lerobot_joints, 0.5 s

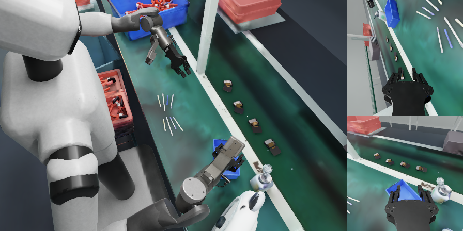R joints -19 25 13 -131 18 46 26, 421 -223 141, 82 38 -43, 42 -91 0, 48. L joints -15 61 21 -95 13 -45 -44, 430 187 108, 30 -78 -55, -40 42 -82, 29. Camera 128 -433 817, 20 51 -83, 93 -37 0
{"right_j1.pos": -19.0, "right_j2.pos": 24.9, "right_j3.pos": 13.3, "right_j4.pos": -131.0, "right_j5.pos": 17.7, "right_j6.pos": 46.4, "right_j7.pos": 26.1, "right_grip.pos": 67, "left_j1.pos": -14.8, "left_j2.pos": 60.8, "left_j3.pos": 21.4, "left_j4.pos": -95.5, "left_j5.pos": 13.4, "left_j6.pos": -45.2, "left_j7.pos": -44.1, "left_grip.pos": 40}

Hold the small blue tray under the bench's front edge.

{"right_j1.pos": -30.0, "right_j2.pos": 31.4, "right_j3.pos": 18.5, "right_j4.pos": -129.2, "right_j5.pos": 18.7, "right_j6.pos": 36.4, "right_j7.pos": 37.1, "right_grip.pos": 65, "left_j1.pos": -45.4, "left_j2.pos": 46.4, "left_j3.pos": 44.0, "left_j4.pos": -92.0, "left_j5.pos": 23.2, "left_j6.pos": -62.6, "left_j7.pos": -73.1, "left_grip.pos": 40}
